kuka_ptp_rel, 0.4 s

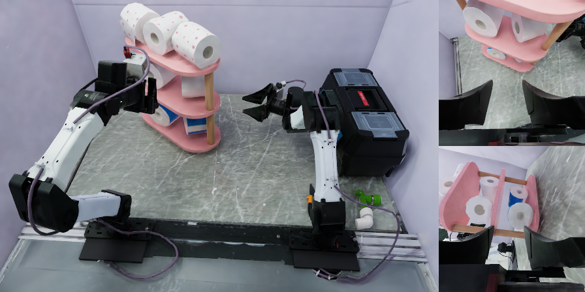R joints 8 135 77 59 -57 81, 498 -70 137, 42 91 2, 16 -5 -99, 64. L joints -14 48 62 -41 -1 0, 269 239 299, 88 -21 -43, -24 -97 0, 63. Camera -520 -30 884, 72 4 -69, 6 -100 0

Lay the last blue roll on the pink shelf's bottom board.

END
